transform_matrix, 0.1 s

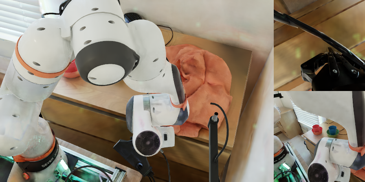R 281 -232 -59, 50 23 -84, 21 90 37, 0. Camera -303 -469 1059, 54 25 -80, 42 -91 0
matrix: -0.841 0.209 0.499 0.281 0.360 0.905 0.228 -0.232 -0.404 0.371 -0.836 -0.059; gripper: 0.000

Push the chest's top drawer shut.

matrix: -0.833 0.212 0.511 0.292 0.361 0.908 0.213 -0.233 -0.419 0.362 -0.833 -0.063
